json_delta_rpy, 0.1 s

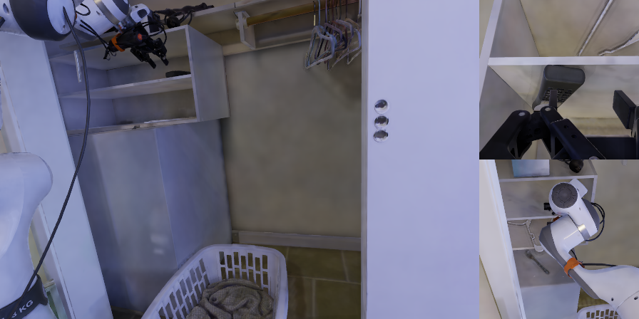R 587 342 1057, 69 27 -67, -38 92 -2, 60. Camera 63 -589 835, 69 69 -20, 69 -72 -10

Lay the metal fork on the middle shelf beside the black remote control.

{"arm": {"position": {"x": -11.4, "y": 0.1, "z": -8.4}, "rotation": {"roll": 0.0, "pitch": -0.1, "yaw": 2.2}, "grip": 0.68}}
